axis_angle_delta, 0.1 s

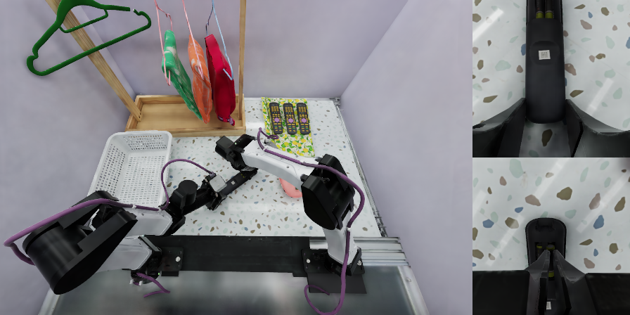R 323 -33 44, 36 -40 -84, -78 -62 -4, 3. L 238 86 19, 54 -71 -45, -79 -61 1, 47. Camera 29 26 703, 47 0 -88, 1 -100 0

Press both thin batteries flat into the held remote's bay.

right position: -1.5 -0.3 -3.2; rotation: -0.22 0.97 -0.07 5.3; gripper: 0.4
left position: 0.0 0.0 0.0; rotation: 0.40 0.57 -0.72 0.1; gripper: 0.0
